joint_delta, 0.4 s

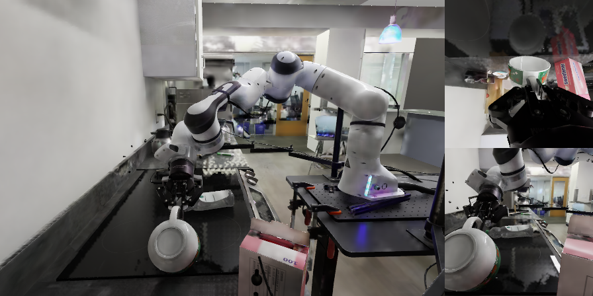R joints -36 65 54 -97 15 142 -106, 659 265 114, -1 83 -56, -100 1 2, 17. Camera 563 832 442, -4 -97 -24, -100 4 0

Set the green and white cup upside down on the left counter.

R569550459542482538486483
